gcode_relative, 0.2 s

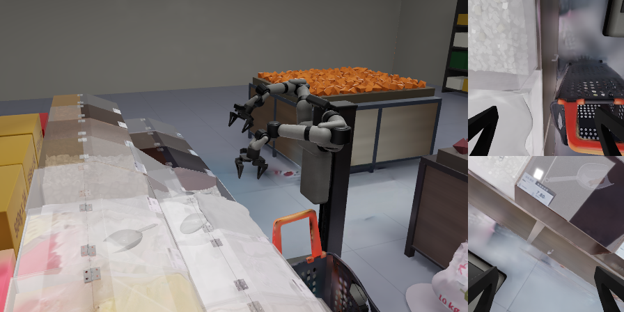R 378 -263 157, 61 20 -77, 53 -82 21, 90. L 477 182 62, 17 0 -98, -98 0 -17, 89. Base. Camera 1101 1764 778, -31 -89 -34, -94 33 0

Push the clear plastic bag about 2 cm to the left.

T1 G91 G1 X0.0 Y0.0 Z0.0 A0.0 B0.0 C0.0 S89.4
M100 (base) 9.5 -4.5 0.0
